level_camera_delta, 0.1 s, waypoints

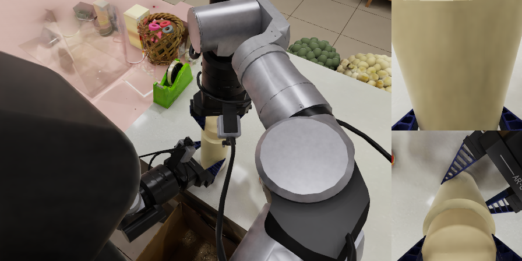R 52 533 366, 1 100 -6, -100 0 -7, 62. L 49 650 365, 75 17 64, 65 0 -76, 73. Camera 716, 0 83 55, 100 0 0

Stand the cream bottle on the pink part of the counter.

R500499500501499500521 L500500500500500501460
